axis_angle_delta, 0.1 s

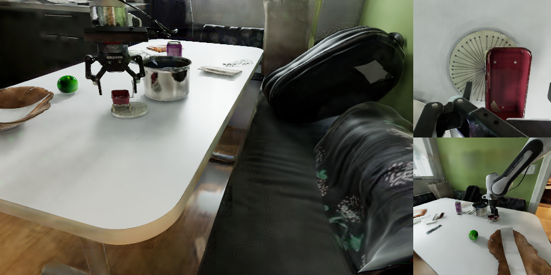R 632 119 50, -7 -7 -99, -85 53 2, 88. Camera 261 -506 314, 67 55 -50, 64 -76 3

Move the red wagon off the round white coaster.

position: 0.3 -0.2 -0.7; rotation: 0.15 0.62 0.77 1.1; gripper: 8.8
